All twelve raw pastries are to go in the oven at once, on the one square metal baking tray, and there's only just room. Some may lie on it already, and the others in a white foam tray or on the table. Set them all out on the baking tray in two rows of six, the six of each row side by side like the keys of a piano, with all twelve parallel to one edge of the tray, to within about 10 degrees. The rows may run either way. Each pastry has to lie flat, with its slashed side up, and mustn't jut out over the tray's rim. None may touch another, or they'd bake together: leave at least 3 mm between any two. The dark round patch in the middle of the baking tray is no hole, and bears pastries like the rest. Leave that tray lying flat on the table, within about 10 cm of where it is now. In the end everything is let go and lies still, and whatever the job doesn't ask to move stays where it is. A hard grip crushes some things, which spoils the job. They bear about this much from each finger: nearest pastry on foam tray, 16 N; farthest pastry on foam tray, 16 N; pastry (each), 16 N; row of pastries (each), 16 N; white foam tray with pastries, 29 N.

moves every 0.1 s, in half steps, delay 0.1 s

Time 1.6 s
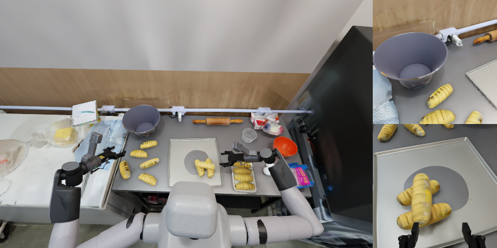C551 R551728359425563519525500597063e629702274 L402698360532560574592500460070e385693238

R441494474498492435500
R451492478501494451500
R464490483504494465500
R486494493503498480500
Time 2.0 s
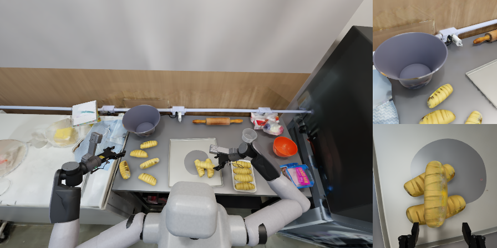C551 R542730354457589514520495598063e625699293 L402698360532560574592500460070e385693238

R494492500502498494500
R499496502
hold
hold
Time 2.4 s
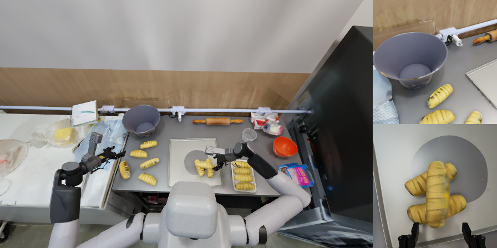C551 R541729354462591514519493598063e623694297 L402698360532560574592500460070e385693238

R477504504
R454510509
R435520510501498503500
R429528513
R456542505e486502521
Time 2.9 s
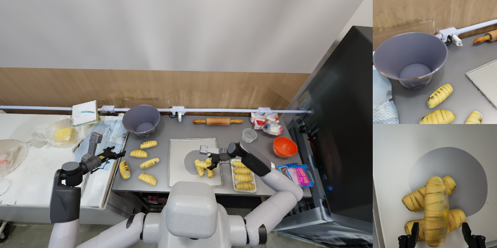C551 R531732356460591515519492598063e620697303 L402698360532560574592500460070e385693238

R489548502
R498538499
R498530493
R499516496499500502495e506492494
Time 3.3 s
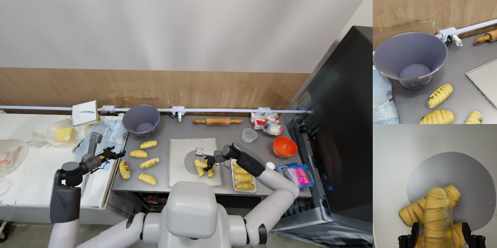C551 R527739357460591515519492598063e618698305 L402698360532560574592500460070e385693238

R499508497499500502495e506484494
R506502502501500498490
R504498501501500498490
R504500501500500500490
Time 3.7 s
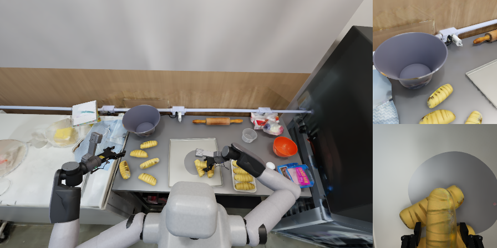C551 R527741356460590515519493598054e619697304 L402698360532560574592500460070e385693238

R502500501500500500490
R502500501500500500491
R500500500500500500495
R500500500500500500495
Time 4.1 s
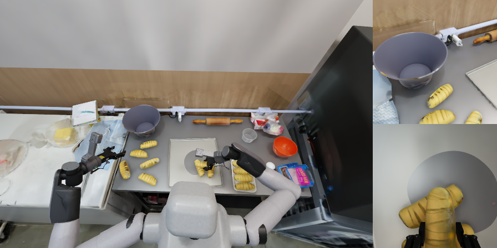C551 R527741356460590515519492598044e619697304 L402698360532560574592500460070e385693238

R500500500500500500495
hold
R500500500500500500506
hold
R500498500
R500496500
R500484506
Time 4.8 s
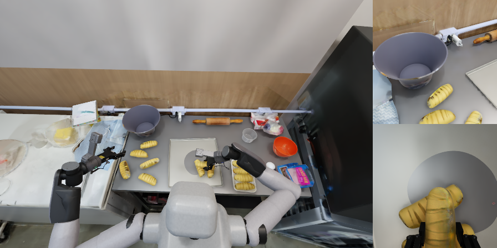C551 R527741356460590515519492598043e619696304 L402698360532560574592500460070e385693238

R501470515
R501474568502492501500
R503488614502486501500e464454553
R507496639501486498500e449454564
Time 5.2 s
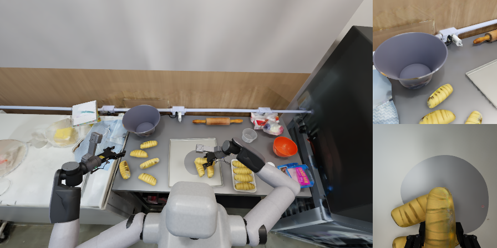C551 R527738365458590512514493599043e616693309 L402698360532560574592500460070e385693238

R508494641501486498500
R505494640502486501500
R503496637502486501500
R500496606501490498500
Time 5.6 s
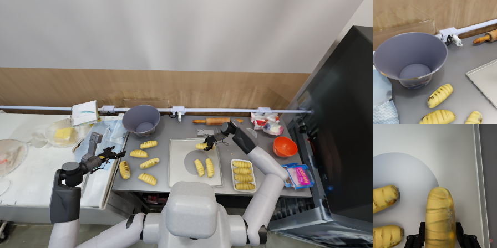C551 R530738393457590507502493600043e603686321 L402698360532560574592500460070e385693238

R497496578501494498500
R496496539e458474521
R501496515
R501496504
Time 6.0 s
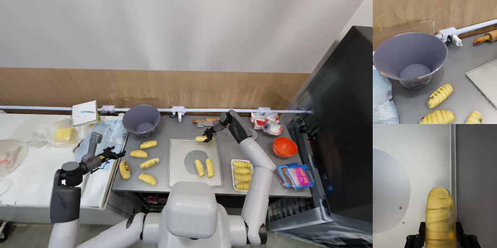C551 R530738405458590505498493600043e591683329 L402698360532560574592500460070e385693238

R497496501
R496496501
R496496501
R496498501
hold
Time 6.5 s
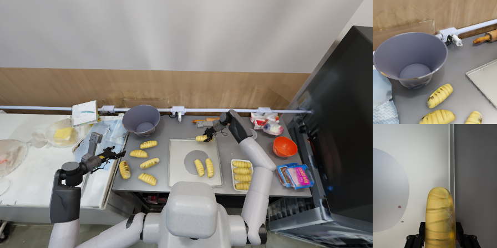C551 R530737406458591506498493600043e591682329 L402698360532560574592500460070e385693238

hold
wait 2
R499522502 L526506488512502490495
R499544502 L549514475523502477495
R501556498 L584530462536508464493
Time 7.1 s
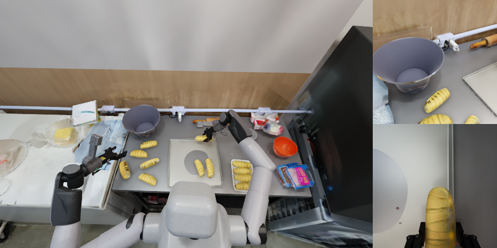C551 R529739406458590507497492600043e590683329 L406698359536553577591498459068e388697234

R503552497 L612538460550512456500
R503538497e497500501 L628546476550524456500
R503528497e497492501 L634548495548534460500
R508514501499500497514 L631550520539550474500
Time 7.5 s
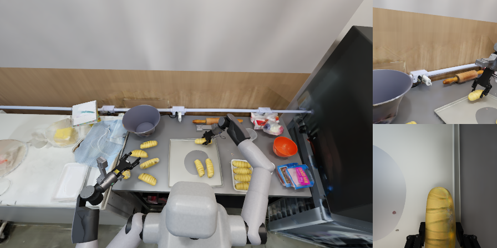C551 R529748406457590505497493600043e590685329 L428704354556511582583492444063e400710222

R504504501500500500506 L624550539532562488500
L618548543522568510500
L612552536514568526500
R503480499e500472500 L597538527514558531500
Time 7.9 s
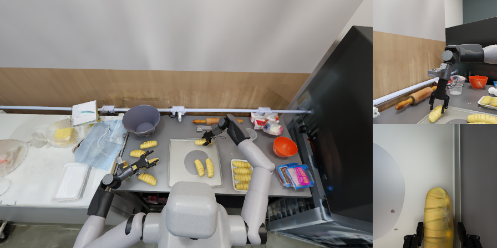C551 R529749406457590506497493600050e590684329 L454714359587494549550504413063e388712244

R503480499e500468500 L554528515508534526500
R509466503 L553530513509536533500
R523460477502506501500 L572536513517546542500
R539448457505514504500 L591530520525554547500e552592634
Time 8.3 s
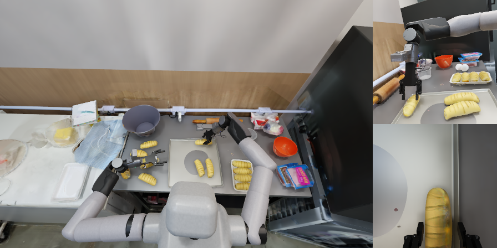C551 R530743405457590506498493600049e593680328 L467723361597512522520516403063e382705270

R560454439509518505500 L599518527530556545500e561568654
R564462428511520506500 L597514527529554544500e566532658
R568474425510520508500 L589506526527550537500
R564482428510520508500 L579510522524548534500
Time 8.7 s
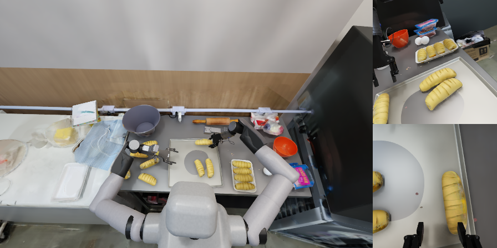C551 R540735393455588517512487598049e611677314 L484730364590542491475532408063e393714296

R553492443507516505500 L570516523525548537500
R540498453506512502500 L568516525525550537500
R521500476502506501500 L564516528526550535500
R508500490 L562516529528550536500
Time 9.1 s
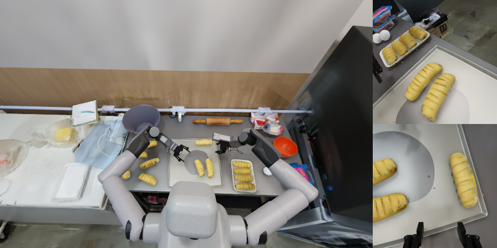C551 R550733383455585526522482596049e623679299 L500734368571564470438536430063e406692321

L559516530528550536500
L559514532530550534500
L540512530526538528500
L528508523520528520500
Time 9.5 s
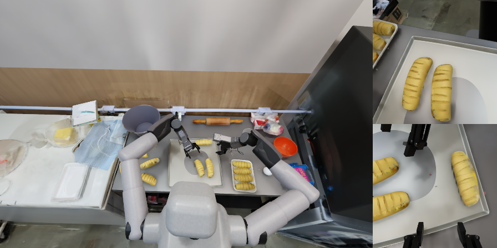C551 R550733382455585526522483596049e624680298 L513737372543582463412530464063e434668335

L509506516513514511500
L502502507504504506500
L497500503
hold
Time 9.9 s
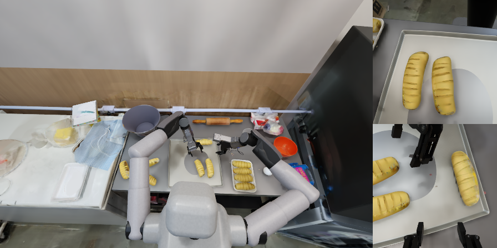C551 R550733382455585526522483596049e624680298 L515738374534587465407526474063e446662335

hold
hold
L505502481501500504500
L511506459500500506500
L516510431497500509500
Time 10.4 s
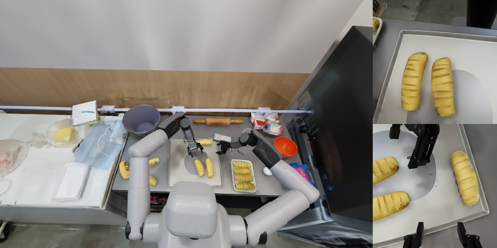C551 R550733382455585526523483596049e624680297 L516738372532588466407524474063e446660335

L517514417495500513500
L516520421495502513500
L513526435496502511500
L509536463498500506500
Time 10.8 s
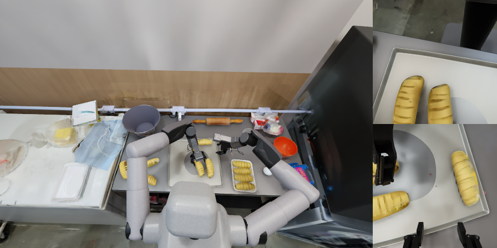C551 R550733382455585526523483596049e624680297 L519742358525590464405516473063e446655333

L503542486
L498536495e494528511
L499526496e495524509
R497502497501488498500 L503510497498500499495
